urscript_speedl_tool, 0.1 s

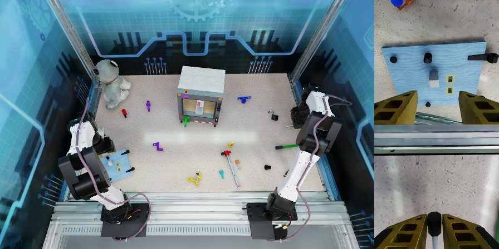R 526 940 554, 11 99 -1, 0 -1 -100, 12. L -373 900 385, 3 100 -3, 94 -2 34, 41. Camera 984, -1 86 51, 100 1 0

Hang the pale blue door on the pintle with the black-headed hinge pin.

speedl(in_tool([-0.001, 0.006, -0.005, -0.02, -0.02, 0.03]), a=5) # right
rq_move(255) # right
speedl(in_tool([-0.004, 0.000, 0.031, -0.01, -0.03, -0.03]), a=5) # left
rq_move(144) # left
